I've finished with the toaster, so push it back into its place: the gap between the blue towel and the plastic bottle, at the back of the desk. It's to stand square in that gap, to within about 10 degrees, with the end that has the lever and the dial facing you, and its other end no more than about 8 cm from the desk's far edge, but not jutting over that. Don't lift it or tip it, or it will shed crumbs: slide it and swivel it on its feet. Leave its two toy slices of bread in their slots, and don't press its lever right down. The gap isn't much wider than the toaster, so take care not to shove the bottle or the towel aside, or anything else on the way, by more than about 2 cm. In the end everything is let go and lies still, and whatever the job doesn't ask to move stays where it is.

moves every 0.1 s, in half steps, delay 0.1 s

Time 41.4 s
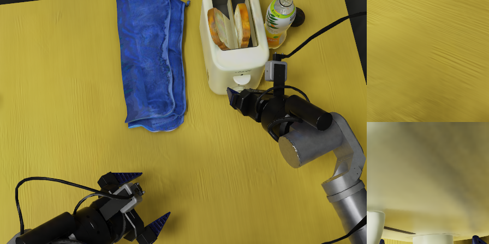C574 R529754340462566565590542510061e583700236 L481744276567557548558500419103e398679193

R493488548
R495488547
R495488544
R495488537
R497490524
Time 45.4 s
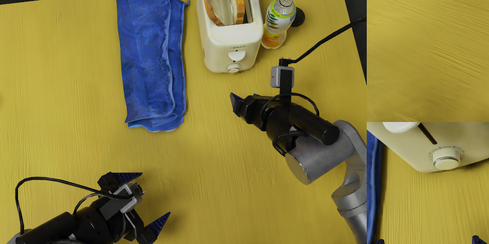C574 R530742332463565566590542510061e588700231 L481744276567557548558500419103e398679193

hold
hold
hold
hold
hold
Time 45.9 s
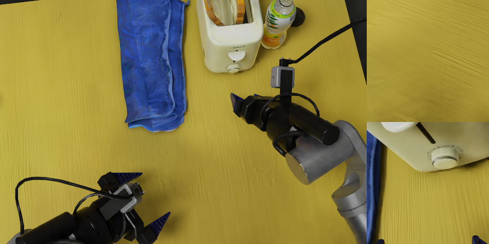C574 R530743332463565566590542510061e588700231 L481744276567557548558500419103e398679193

hold
hold
hold
hold
hold
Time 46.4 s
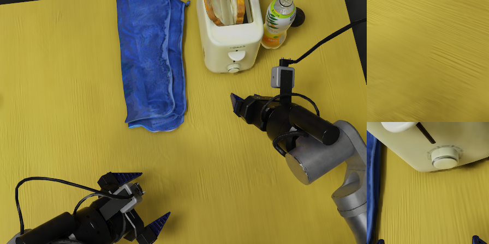C574 R530743332463565566590542510061e588700231 L481744276567557548558500419103e398679193

done
